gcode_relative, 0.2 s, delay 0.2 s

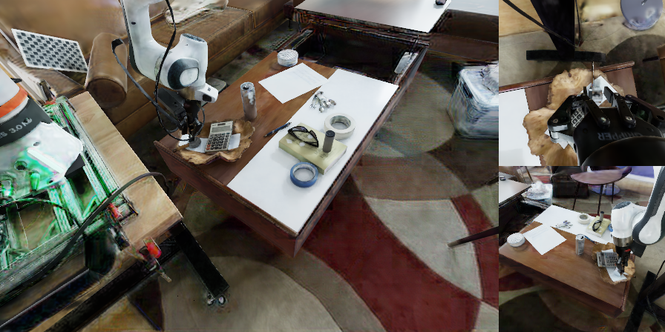R 337 104 97, -36 5 -93, -2 100 6, 46. Camera 159 -586 726, 32 53 -79, 77 -62 -10

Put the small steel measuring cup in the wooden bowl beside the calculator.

G91 G1 X0.9 Y0.3 Z20.9 A0.2 B-0.1 C0.1 S87.6
